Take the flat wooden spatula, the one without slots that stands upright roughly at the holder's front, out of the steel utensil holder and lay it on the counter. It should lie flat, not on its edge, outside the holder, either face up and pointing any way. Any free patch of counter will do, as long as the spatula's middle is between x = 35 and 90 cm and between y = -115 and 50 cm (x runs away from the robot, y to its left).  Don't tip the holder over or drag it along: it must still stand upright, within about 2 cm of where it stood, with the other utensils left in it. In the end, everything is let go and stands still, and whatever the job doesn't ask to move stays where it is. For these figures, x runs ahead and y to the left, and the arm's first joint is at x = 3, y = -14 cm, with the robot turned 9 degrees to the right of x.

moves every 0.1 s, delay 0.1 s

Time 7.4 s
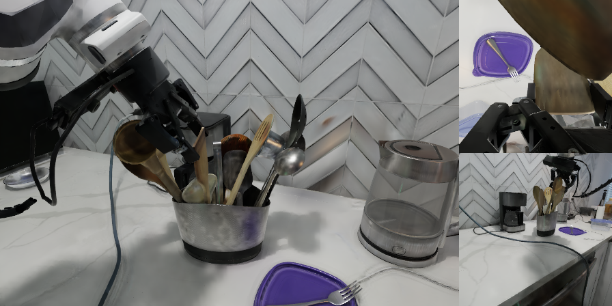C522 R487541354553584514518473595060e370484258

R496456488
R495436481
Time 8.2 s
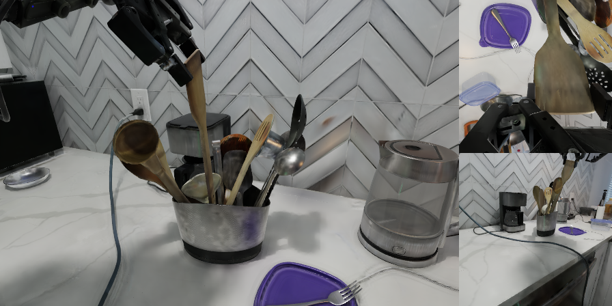C522 R488507345555583513520472594060e368484256

R491469489499496503490
R494487495499496503490
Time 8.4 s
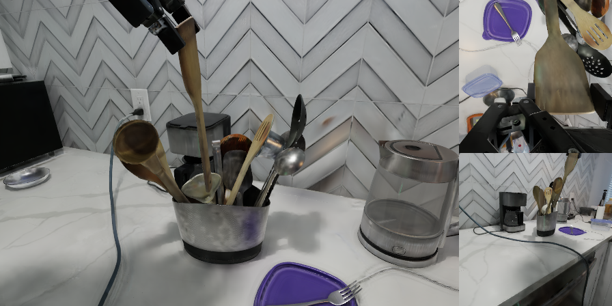C522 R487499343555583512520472594060e368484256

R495496497499496503490
R495497497499496503490
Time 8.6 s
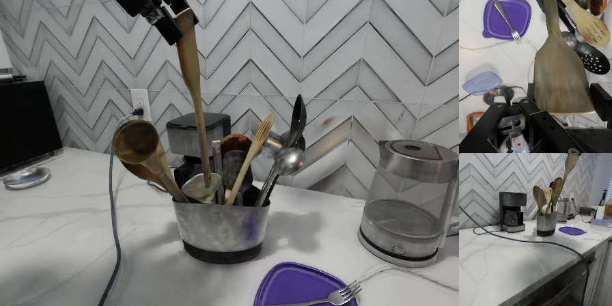C522 R487497343555583512520473594060e368484256

R493496496500496503490
R493495496500497502490
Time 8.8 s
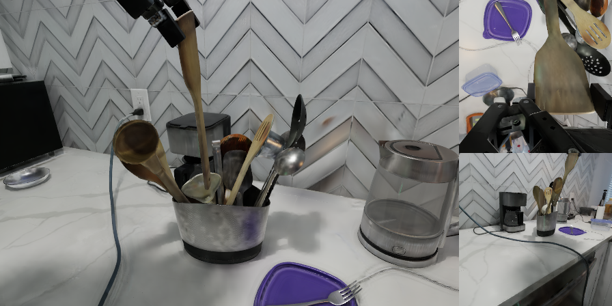C522 R487498343554583512519473594060e369484256

R494496497
R495498498
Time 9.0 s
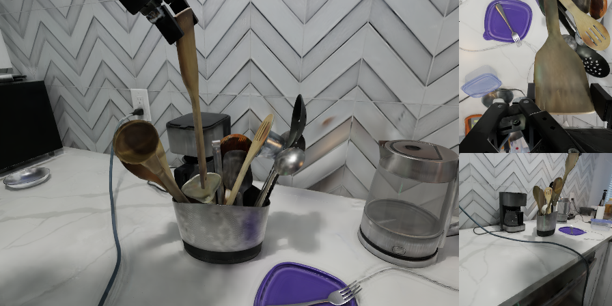C522 R486497342553584513518474595060e369484256

R496500499
R497500499
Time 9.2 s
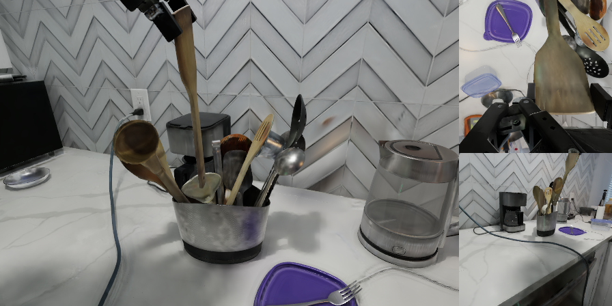C522 R486496342552584514518474595060e369484256

R498501499
R499501499
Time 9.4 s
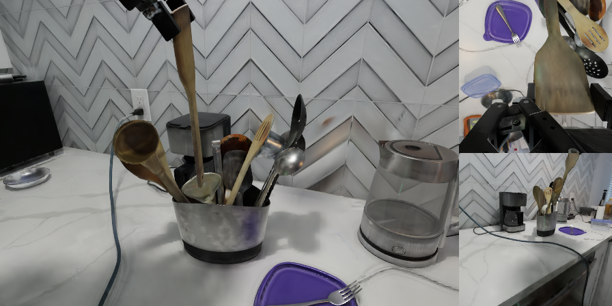C522 R485496342552584514518474595060e369484256

R499502499
R500502499
R500502499
R500502499
R499502499
hold
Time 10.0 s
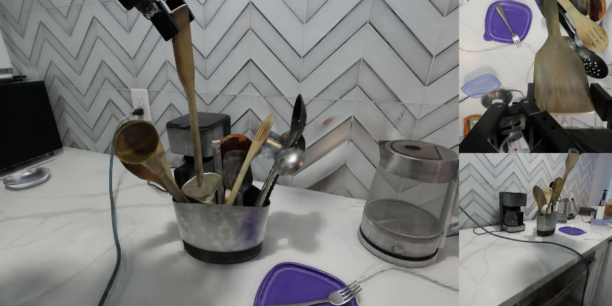C522 R485496342552584514518474595060e369484255

hold
hold
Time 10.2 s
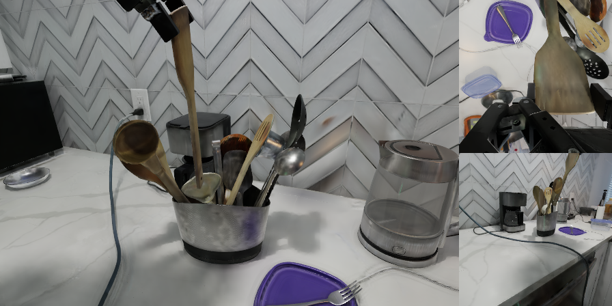C522 R485497342552584514518474595060e369484255

hold
hold
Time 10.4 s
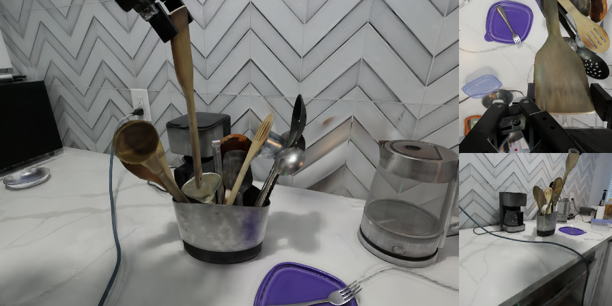C522 R485497342552584514518474595060e368484255

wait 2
R498501488
R495502475
R488506464
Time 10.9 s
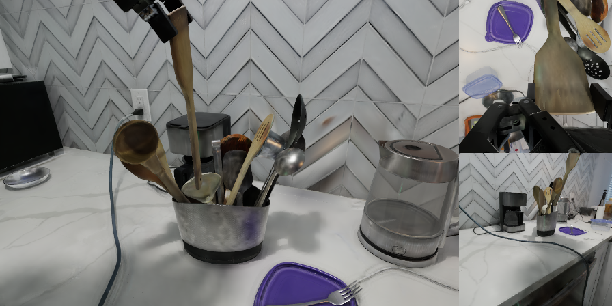C522 R485497340552584513518474595060e368485255

R481508457
R475511455
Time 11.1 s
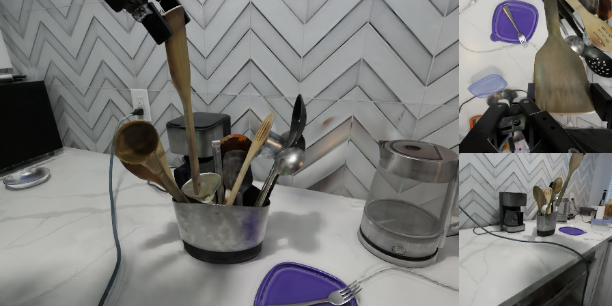C522 R483498334552584513519474595060e364486251

R478510465
R472514472
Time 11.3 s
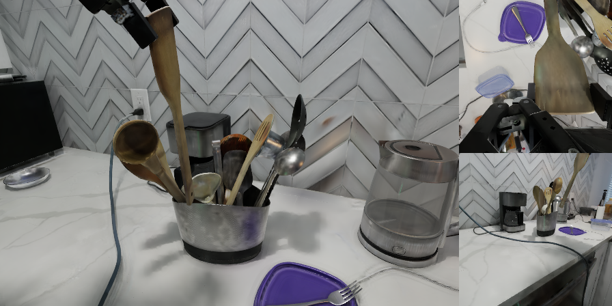C522 R480499327552584513520474594060e359488247

R467518478
R462522480
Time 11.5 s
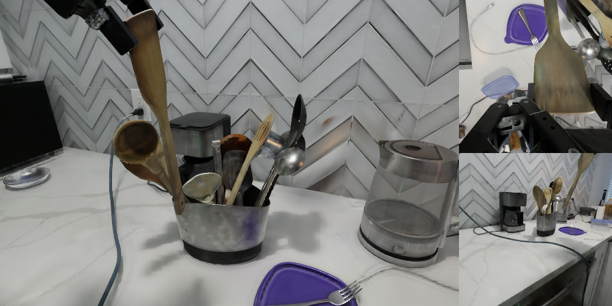C522 R477500325552584513520474594060e356489245

R468518484
R465520489503500505490
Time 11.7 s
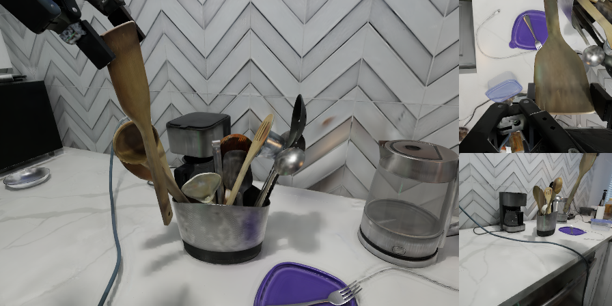C522 R471504321552585513519474595060e351492240

R462522495505501511490
R467520498504502512490
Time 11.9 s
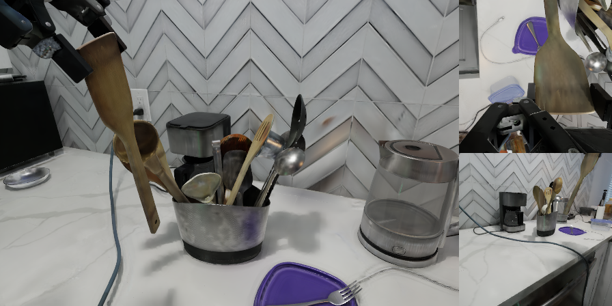C522 R466507320549586515519473594060e348494238

R465521502505503515490
R463522505506504518490
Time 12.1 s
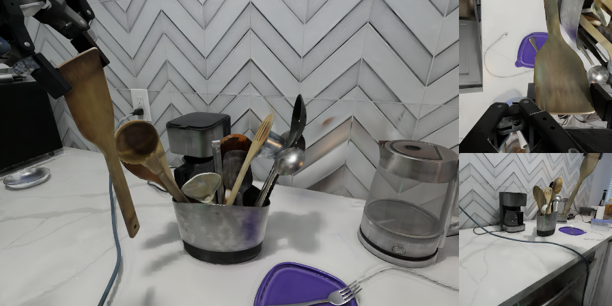C522 R461510320543589517522472594060e347495236

R466520506506505517490
R465521509506505517490
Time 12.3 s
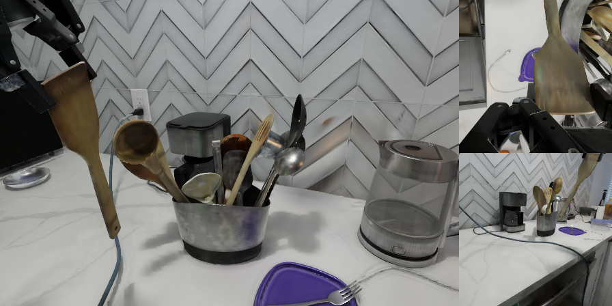C522 R456514321535592519525471592060e346496235

R464523511506505518490
R463523513506505518490
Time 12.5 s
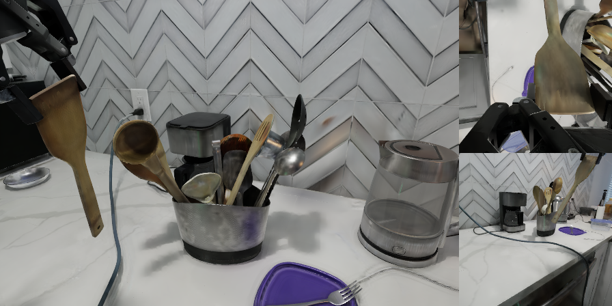C522 R452516322530593521528471591060e346496235

R462524514506505518490
R462525516506505517490
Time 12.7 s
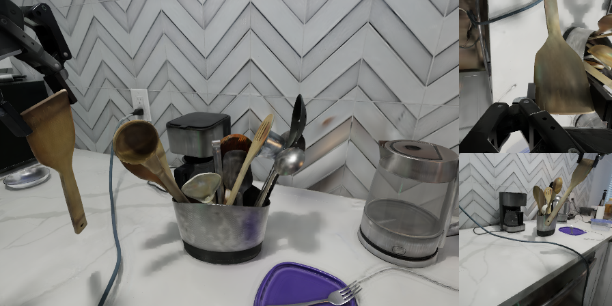C522 R446521325520595524533471590060e347496234

R461526517506505518490
R471519511504505513490
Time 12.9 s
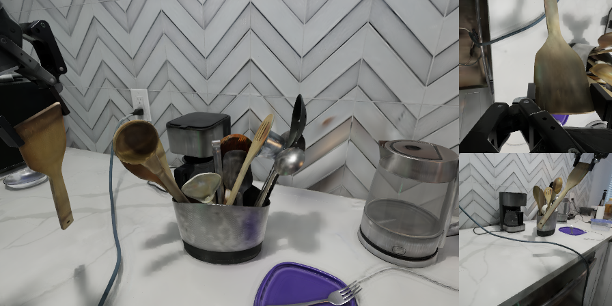C522 R442524327514596526536471588060e347497233

R471519512504505513490
R470521514504505514490
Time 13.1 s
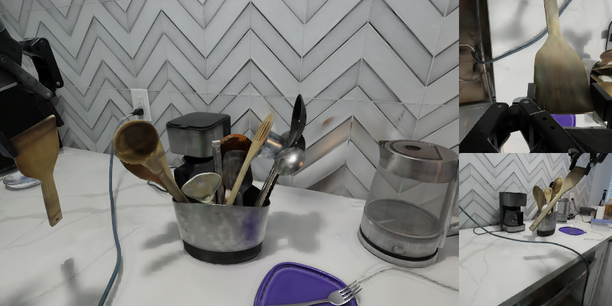C522 R437528330507596528540471587060e347497232

R465524518505505516490
R471520515504504513490
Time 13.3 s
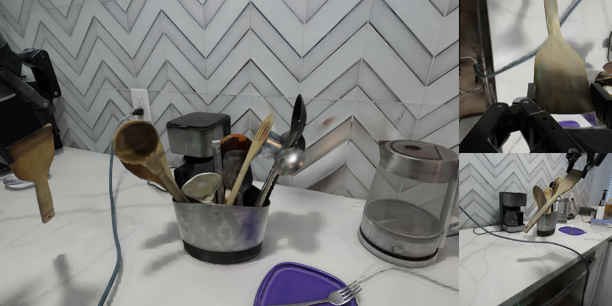C522 R432532332500595531543472586060e347497231

R472521516504505512490
R472522519504505513490
